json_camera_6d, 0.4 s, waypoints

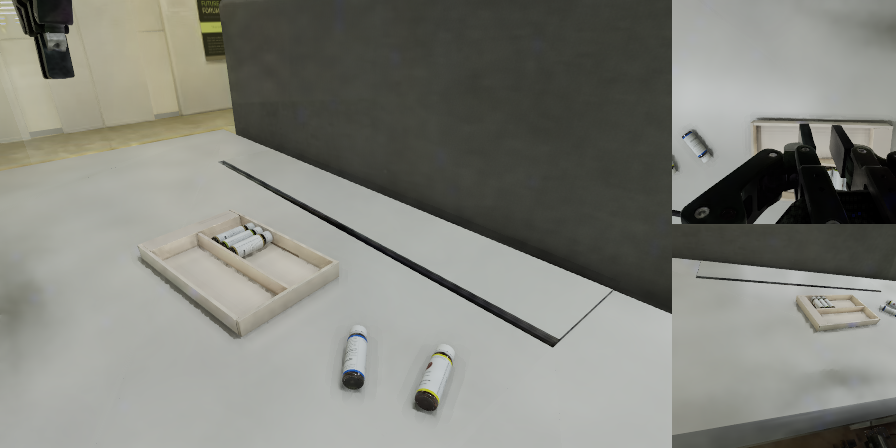R -273 -155 404, 4 95 30, -69 -19 70, 20. Camera 356, -2 -89 -45
{"arm": {"position": [-0.273, -0.155, 0.404], "rotation": [-0.721, 0.236, -0.651, -0.691, -0.186, 0.698], "gripper": 0.020}}

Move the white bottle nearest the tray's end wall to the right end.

{"arm": {"position": [-0.198, -0.097, 0.571], "rotation": [-0.693, 0.325, -0.644, -0.721, -0.281, 0.634], "gripper": 0.020}}
